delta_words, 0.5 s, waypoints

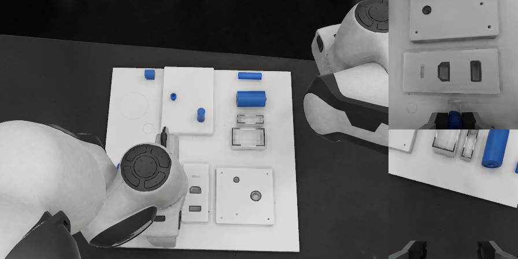R 263 924 440, 0 100 -1, -23 0 97, 49. L -44 980 272, 8 99 14, -3 14 -99, 13. Camera 1021, 0 92 38, 100 0 0

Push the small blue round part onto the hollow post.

R right 0 tipaway 0 open 2 L down 10 away 2 tipaway 0 close 12
